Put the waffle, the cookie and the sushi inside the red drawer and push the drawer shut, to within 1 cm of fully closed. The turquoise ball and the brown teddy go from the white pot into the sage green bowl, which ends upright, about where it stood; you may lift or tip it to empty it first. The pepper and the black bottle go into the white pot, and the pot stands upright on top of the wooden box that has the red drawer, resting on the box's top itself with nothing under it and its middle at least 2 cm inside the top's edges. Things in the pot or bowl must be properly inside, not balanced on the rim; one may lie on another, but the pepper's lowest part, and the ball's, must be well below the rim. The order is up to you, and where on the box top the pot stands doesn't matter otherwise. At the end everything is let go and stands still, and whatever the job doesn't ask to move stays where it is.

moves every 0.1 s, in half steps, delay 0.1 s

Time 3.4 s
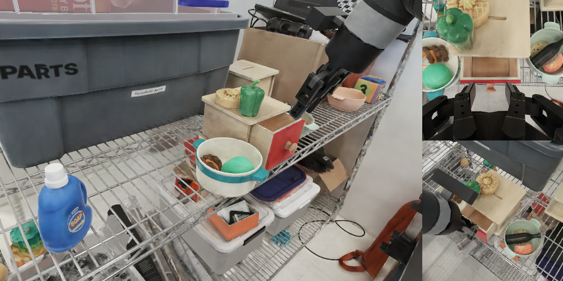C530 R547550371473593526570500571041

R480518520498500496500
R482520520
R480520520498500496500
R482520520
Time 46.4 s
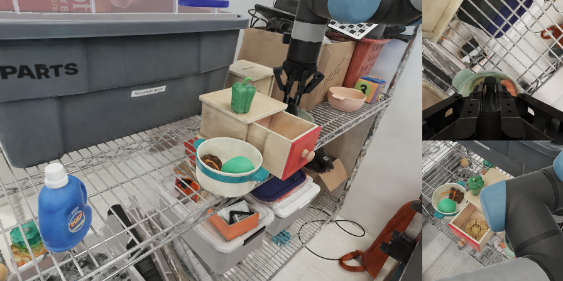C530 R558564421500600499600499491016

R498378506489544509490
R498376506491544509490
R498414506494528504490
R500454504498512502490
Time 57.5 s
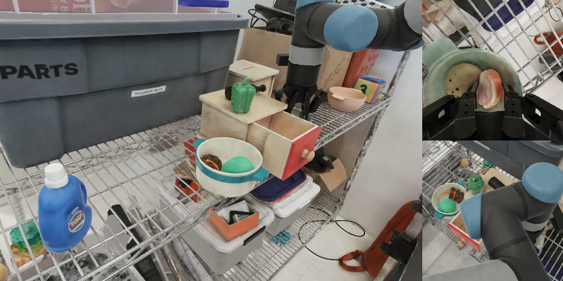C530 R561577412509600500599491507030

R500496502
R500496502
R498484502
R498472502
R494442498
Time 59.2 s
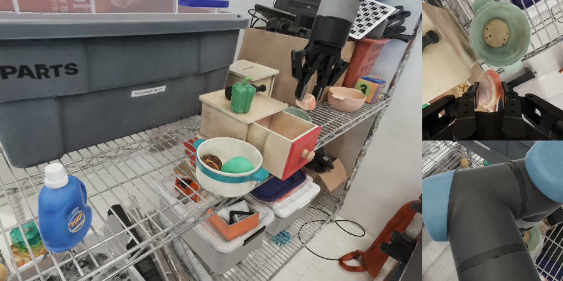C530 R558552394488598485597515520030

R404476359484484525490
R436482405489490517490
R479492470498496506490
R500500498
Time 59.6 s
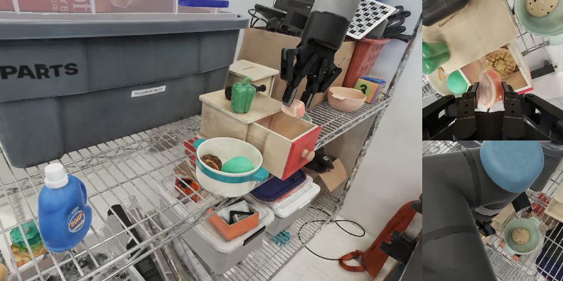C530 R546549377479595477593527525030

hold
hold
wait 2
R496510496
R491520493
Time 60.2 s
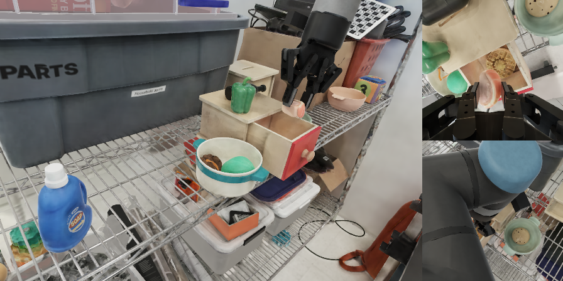C530 R546549376479595478593527525030

R489524491
R491530491
R491534491
R491540491
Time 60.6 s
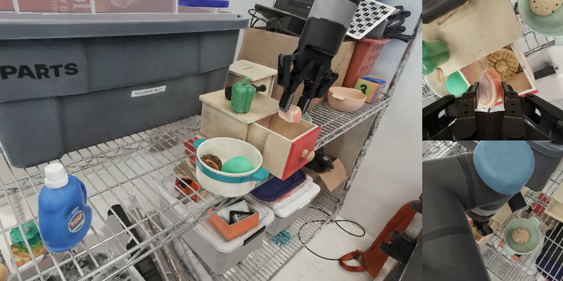C530 R544552375478595478593527525030

R491540491
R493540491
R493540489
R493540489
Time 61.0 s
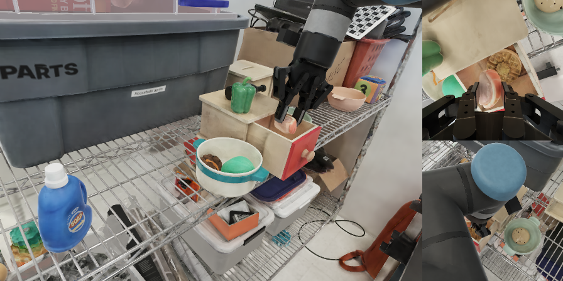C530 R543558374478595478593527525030

R491540489
R491540489
R491540489
R495530492
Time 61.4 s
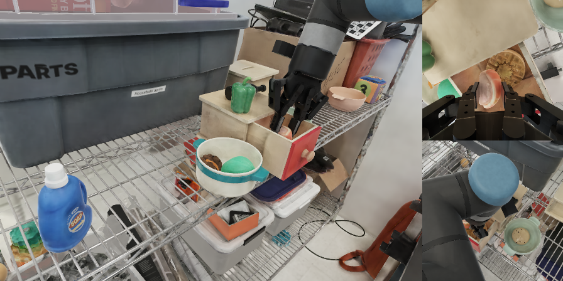C530 R541564373478595478593527525030

R498518494
R500508496498500498514
R500508496498500498509
R500508498498500498509
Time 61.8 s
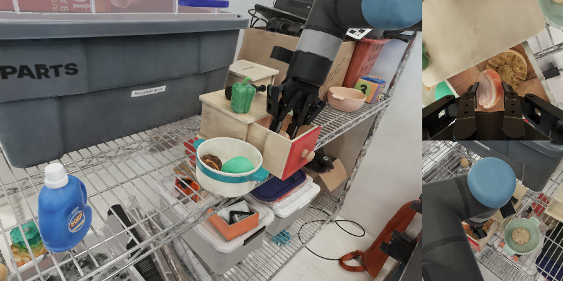C530 R541565372479595478593527525033

R500508500
R500506500
hold
hold
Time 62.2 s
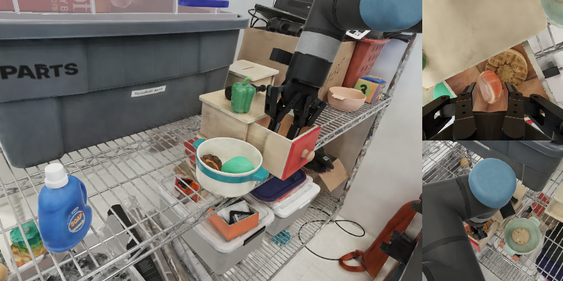C530 R541566372479595477593526525039

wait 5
R502488502
R504476506
R511450511
R516428519
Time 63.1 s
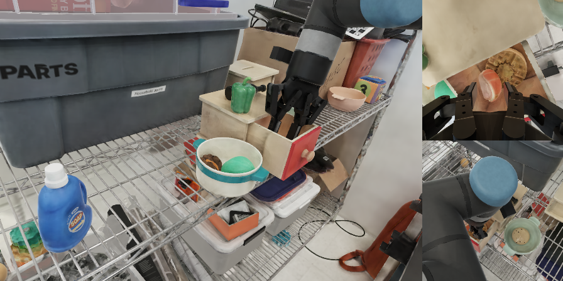C530 R542564372479595477593526525039

R518402521494506498487
R518390521486512497487
R511422513488510497488
R507462507496504498500
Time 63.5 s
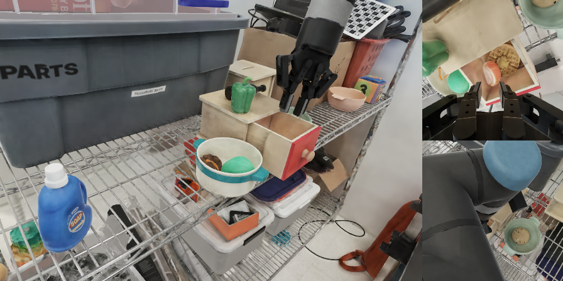C530 R544547375480594471595526519026

R502492504
R502492504
R500492502
R500494502
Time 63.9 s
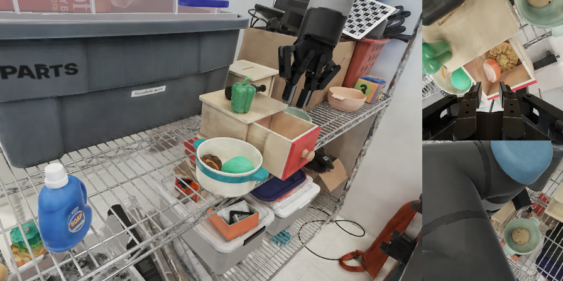C530 R545547375480594471595526519026

R500496502
hold
R502498506500502500500
R508502521496506498500
R516510545488510497500
R525520566479516494500
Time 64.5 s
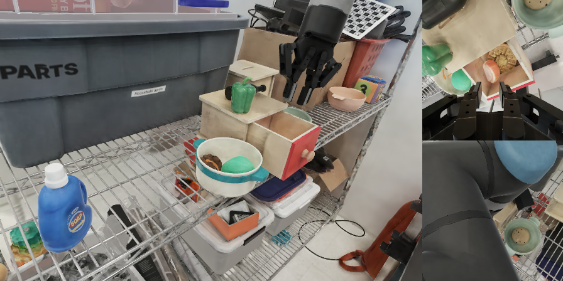C530 R545546378480594471595526517026

R535528581473520492500
R543534589471524490500
R552540592467524489500
R559544587465526489500
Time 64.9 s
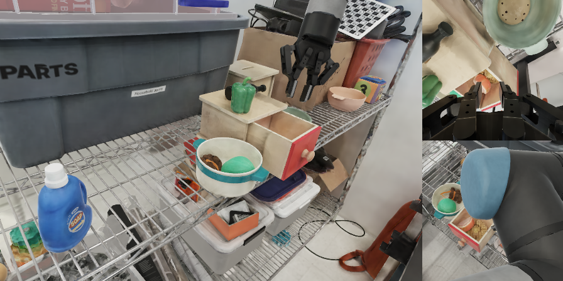C530 R552550392480589459597522501026

R565548579465526487500
R567548565467526489500
R564548553467522489500
R561544539469520490500
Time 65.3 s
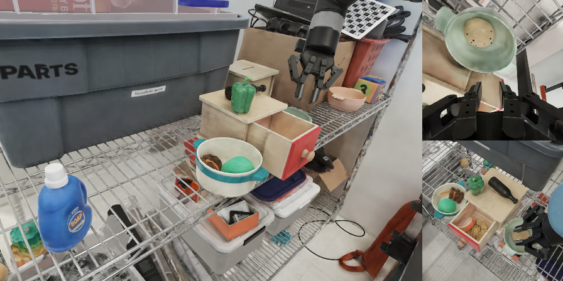C530 R563557406479581445597513482026

R551540530473516492500
R541532517479514494500
R525524510488508495500
R512516501494504496500
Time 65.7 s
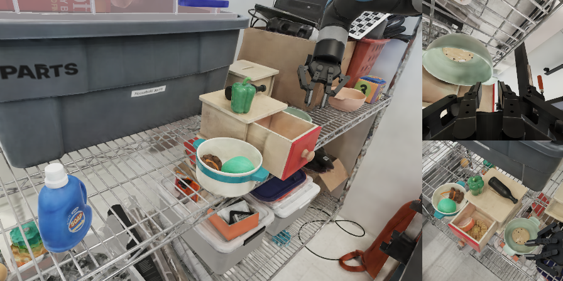C530 R571561411476573436596506471026

R504512500
R502510498
R502508498
R500508498
R500508498
R500506498
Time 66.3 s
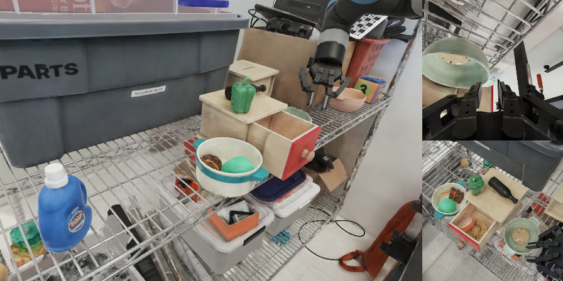C530 R572563411476572435595504470026

R500504498
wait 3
R494512496
R487520493
R487522493
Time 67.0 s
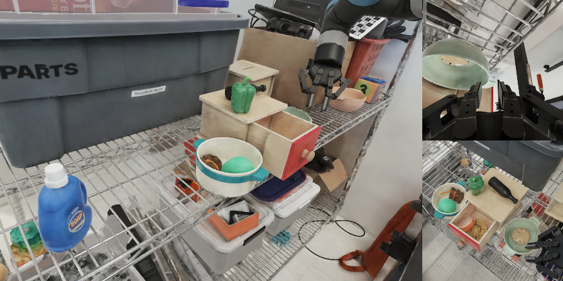C530 R572564411477572435595504470026

R489522491
R493524489
R493530485
R493526487
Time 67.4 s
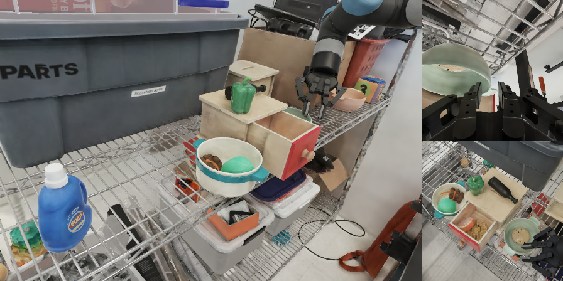C530 R571569409477572434595504470026

R493514493
R494504496
R494496500
R496496498
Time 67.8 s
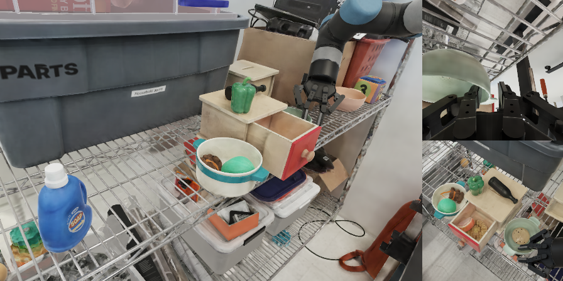C530 R570573408477571434595504470026

R496494500
R496492500502500502474
R496490502502500502474
R496490502502500502475
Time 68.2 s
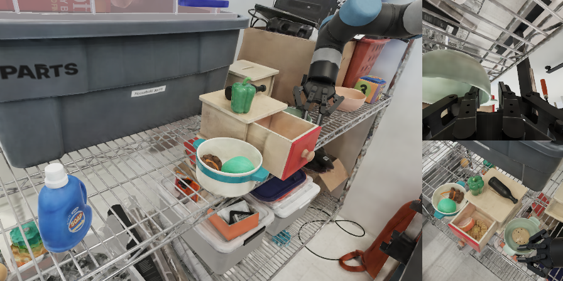C530 R570574407476571434595504470017

R498490502500500500491
R498492502500500500494
R498494502500500500494
R500500500502500500494
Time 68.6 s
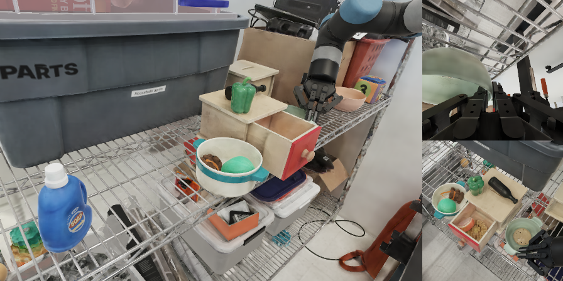C530 R570573407476571434595504470006

hold
hold
hold
hold
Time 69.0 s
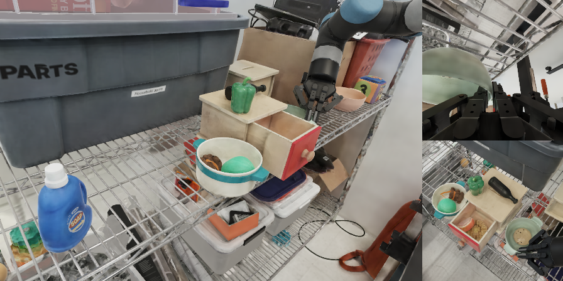C530 R570572407476572435595504470006

R500492500
R500480500
R504458498511500491494
R508444497524500480494
R513434491536500473494
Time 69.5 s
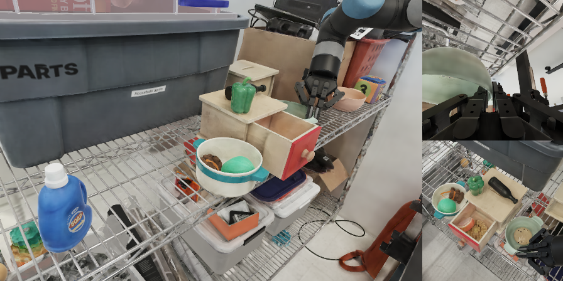C530 R570568407478575437595502470006

R515434487536500473494
R516436479536500473494
R516438477536500473494
R514442473536500473494
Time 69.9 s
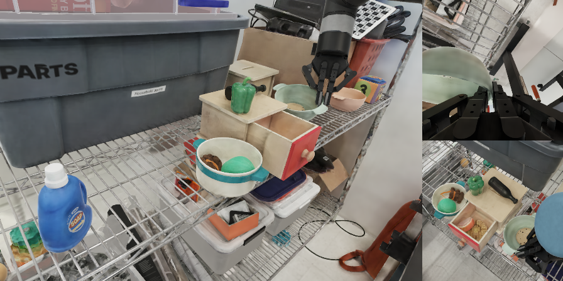C530 R573556404495591458595492470006

R512444469536500473494
R507448465536500473494
R505452463536500473494
R502470476523500482494
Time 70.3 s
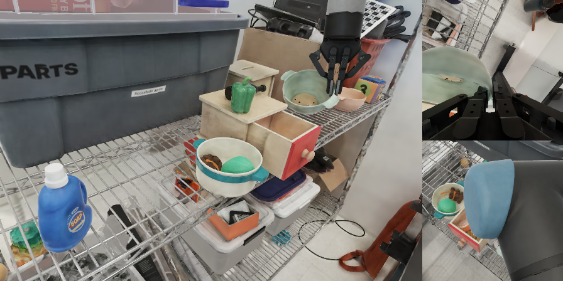C530 R575548399508597476593484467006

R501486490509500493494
R502500500
hold
hold
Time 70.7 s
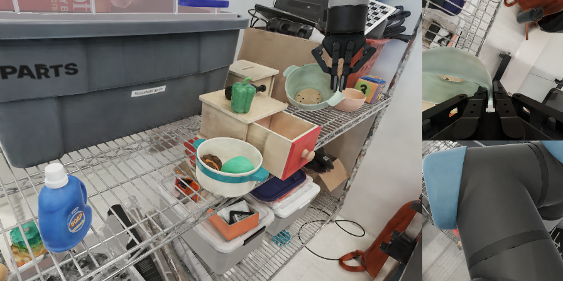C530 R575545397513598483592482466006

hold
R499488486513500489494
R498476470526500480494
R493472464530500475494
R492478471526500480494
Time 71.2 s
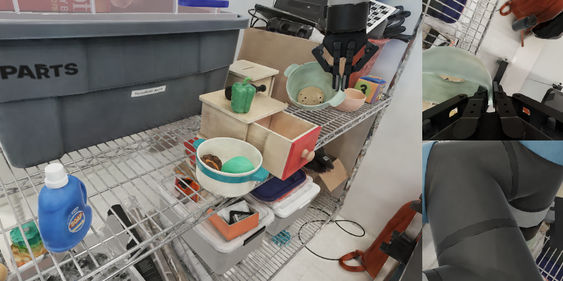C530 R574543394521598493591478464006

R488484475523500482494
R490488481515500489494
R488490481515500489494
R488492479517500489494
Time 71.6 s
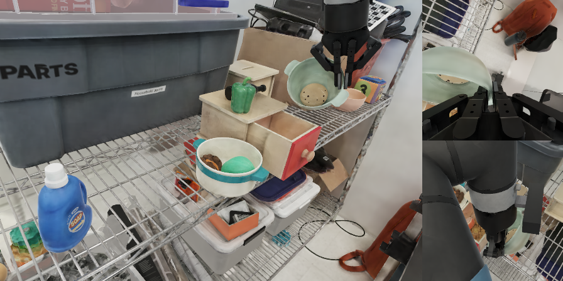C530 R573540390531595505588474461006

R484490471523500484494
R488492481517500489494
R486494481515500487494
R484496479517500487494
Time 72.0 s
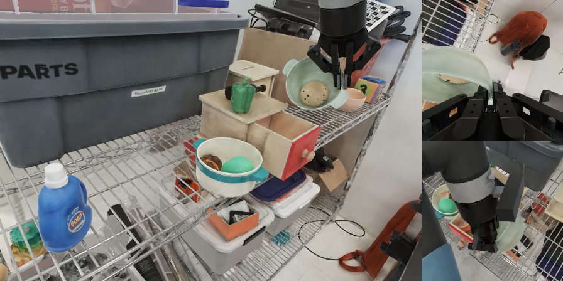C530 R571539386538591515586471458006

R480496474523500482494
R484496481517500489494
R484498481517500489494
R482500479517500487494
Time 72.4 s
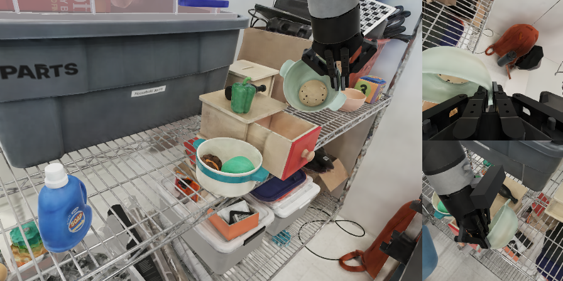C530 R568539383546585525583469454006

R480502474523500482494
R485502483515500487494
R484506481515500489494
R482508481517500487494
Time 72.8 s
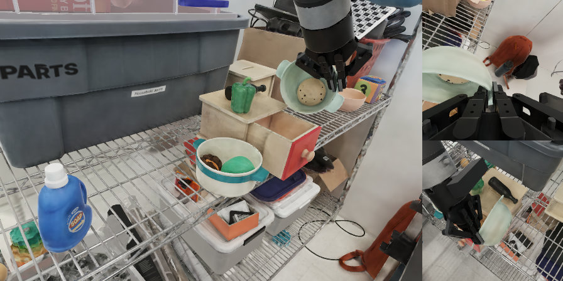C530 R565538379553578534580467451006

R478508474523500482494
R480510476524500480494
R480510474524500480494
R482512477523500482494
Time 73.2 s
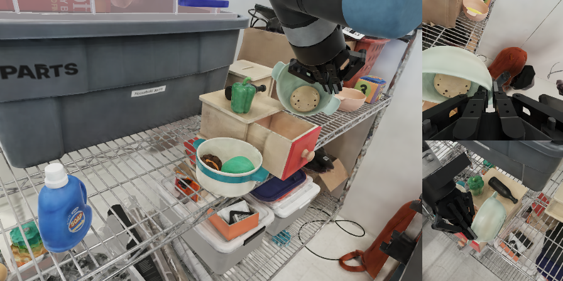C530 R561539375561564546576466445006

R482512477524500480494
R482512477528500478494
R484510481521500482494
R486510481522500480494
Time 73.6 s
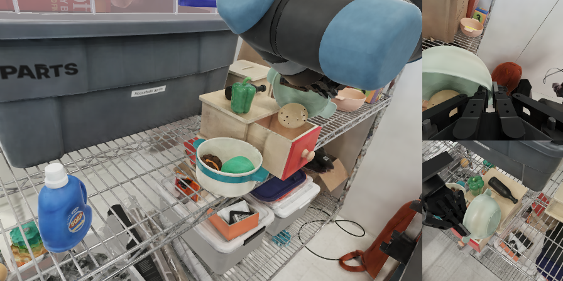C530 R559539372568550554573466440006

R486512481524500478494
R482516475534500471494
R482516475534500473494
R489512483523500482494
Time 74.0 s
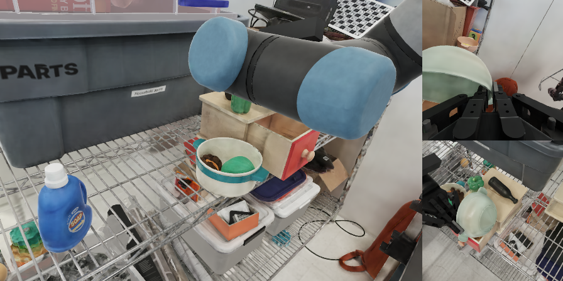C530 R556541368574527561567467433006

R494508495509498491494
R498504500
R498506500
R500506498
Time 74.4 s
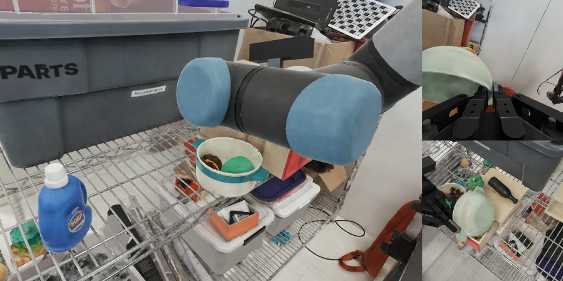C530 R555541367575522563566468432006

R500504500
R506496505494500504494
R511490511489500509494
R526474524477500518494
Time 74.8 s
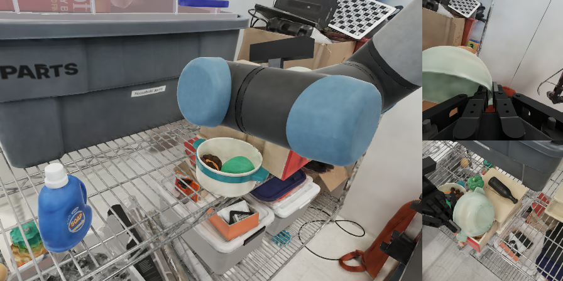C530 R555541367574524563567468433006

R535460533470500525494
R550444544464500529494
R554438550464500529494
R559434553464500529494
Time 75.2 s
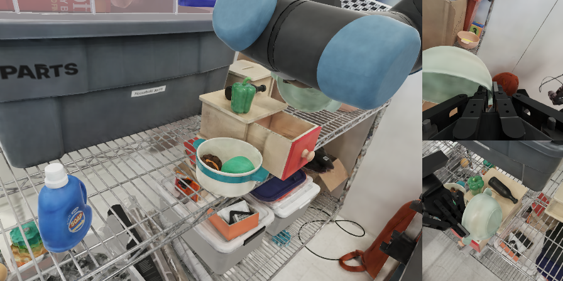C530 R562535373569546556572465439006

R557432554464500529494
R557430554464500529494
R557428554464500529494
R535450535477500518494
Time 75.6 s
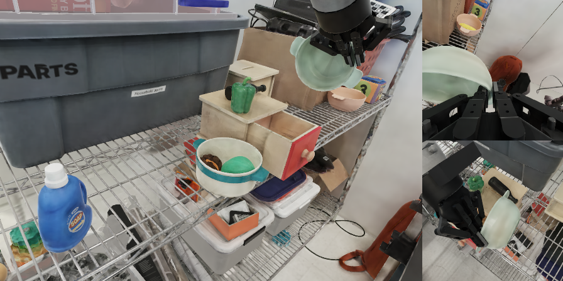C530 R572524383559569542578465447006

R515474517493500509494
R500494502
R502494502
R500494502
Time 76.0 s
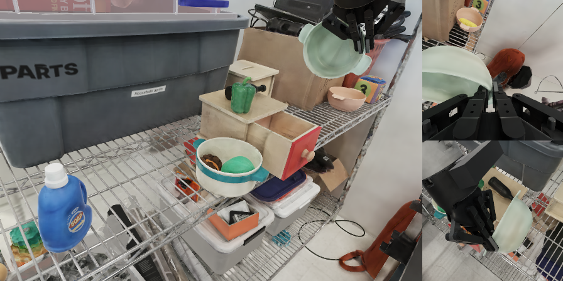C530 R575520386555575538580467450006

R500496502
R500496502
R502498500
hold
R500506504496500500494
R495520514488500501494
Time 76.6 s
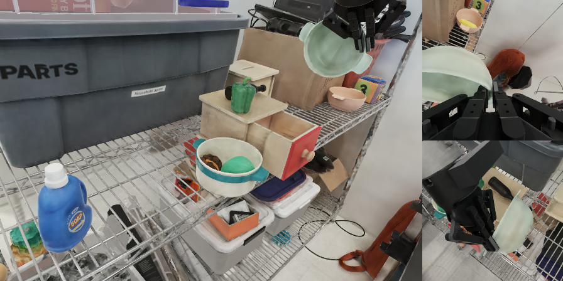C530 R575519386555575538580467450006

R492544531474498506494
R489570543461496509494
R490590551449494516494
R490604553441494521494
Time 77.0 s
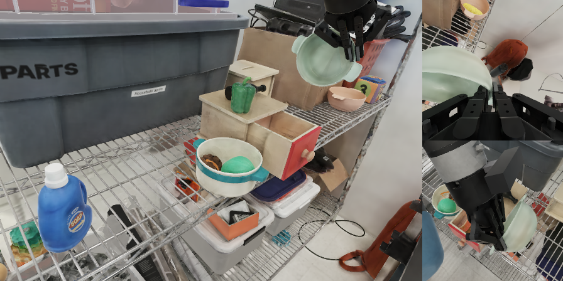C530 R574527391551582525582462457006

R492612551436496527494
R492616545432498532494
R493612537431500538494
R494604529433504542494
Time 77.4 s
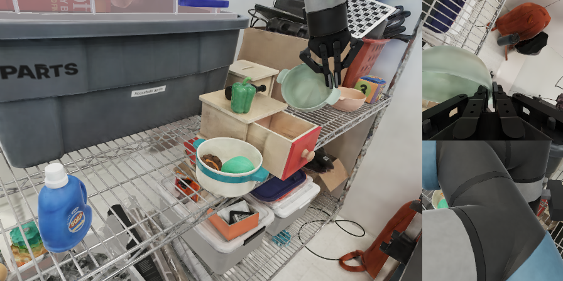C530 R572548401533593486591465476006

R496594522437508545494
R497582518442512547494
R497568516448514548494
R497554516456516546494
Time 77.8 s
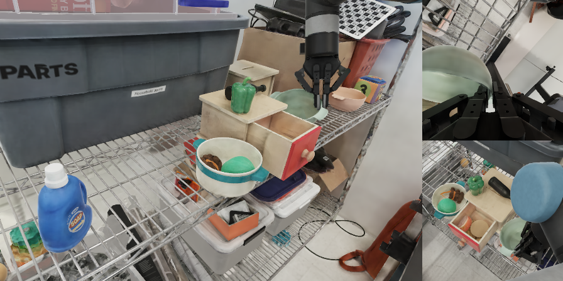C530 R571561404507589454596482480006

R497542514463516541494
R499532514471516534494
R499524510478514526494
R500518506487510515494
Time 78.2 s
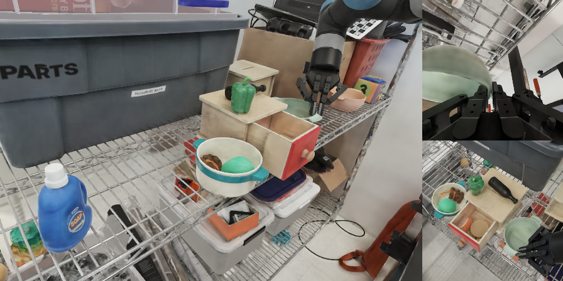C530 R571567407481575437596501473006

R500512502495504506494
R500510500
R500508500
R500508498
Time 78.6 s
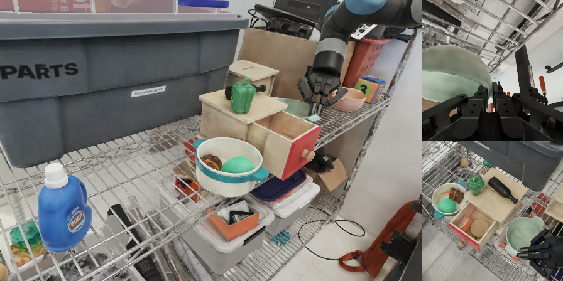C530 R571568408476572435595504470006

R500508498
R500506498
R500504498
hold
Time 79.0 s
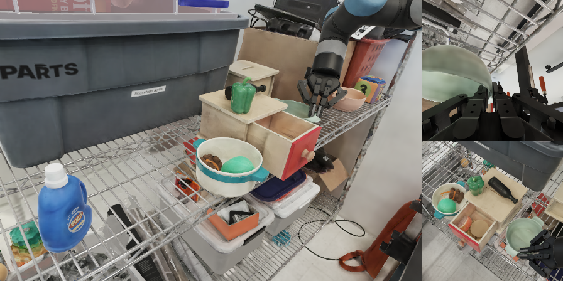C530 R571568407476572435595504470006

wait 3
R500512500
R500524500
R500526500
R500514500
